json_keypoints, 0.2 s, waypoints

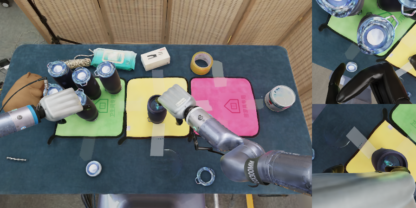R 443 -60 214, -14 14 -98, 74 68 -1, 77, tips -11 84 131, -20 147 143, -27 81 91, -40 84 74, -56 80 64. L 436 267 197, -17 -10 -98, 55 -83 0, 79, tips 21 79 134, 33 144 144, 34 79 85, 49 83 74, 61 81 59. Camera 229 -18 865, 35 1 -94, 3 -100 0
{"right": {"points": [460.0, -76.4, 331.6, 407.1, -92.6, 214.5, 478.5, -26.7, 213.5], "thumb": [-10.5, 84.3, 131.2], "index": [-19.7, 146.9, 142.8], "middle": [-26.6, 81.1, 90.6], "ring": [-39.9, 83.6, 74.4], "little": [-55.9, 79.6, 64.5]}, "left": {"points": [455.4, 279.9, 314.3, 462.7, 226.3, 196.4, 408.4, 308.5, 196.8], "thumb": [20.9, 79.5, 133.6], "index": [33.4, 144.4, 144.0], "middle": [33.9, 78.8, 84.9], "ring": [48.9, 82.6, 74.4], "little": [61.1, 81.3, 59.0]}}

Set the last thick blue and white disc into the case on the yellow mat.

{"right": {"points": [440.5, -96.9, 318.2, 382.7, -117.1, 202.6, 456.2, -43.0, 200.0], "thumb": [-10.4, 85.2, 130.5], "index": [-19.7, 146.8, 142.8]}, "left": {"points": [431.9, 278.1, 293.9, 437.3, 219.3, 176.9, 380.5, 308.3, 177.2], "thumb": [20.9, 79.7, 133.5], "index": [33.4, 144.2, 144.0]}}
